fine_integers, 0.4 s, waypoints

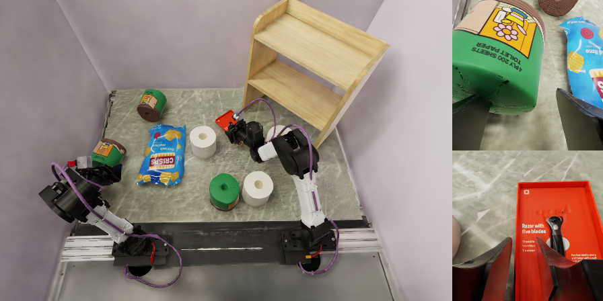R 502 -30 29, 76 59 -27, 62 -79 0, 29. L 303 461 70, 98 -13 -16, -8 -95 29, 78. Camera -164 27 976, 51 -4 -86, -3 -100 2
50199,-3047,2947,-21067,-7248,-16025,2948,30275,46099,7019,21905,1901,18349,7765

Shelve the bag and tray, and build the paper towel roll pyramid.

50193,-2863,2532,-20926,-7328,-16115,2963,30905,46234,7053,21968,1839,18411,7666
